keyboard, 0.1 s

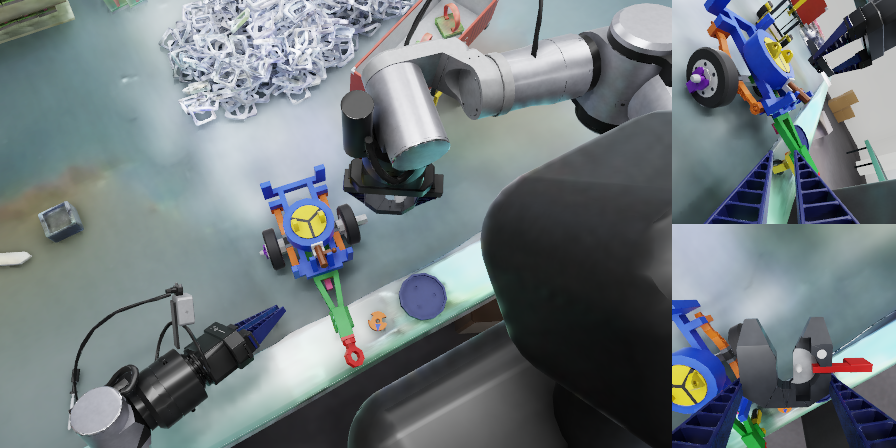R 87 765 331, 4 99 11, 100 -3 -8, 80. L -96 819 162, 71 22 67, 52 -81 -28, 23. Camera 918, 0 94 35, 100 0 0

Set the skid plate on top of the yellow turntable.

R> a9 r1 s1 q2 x41 L> r2 w1
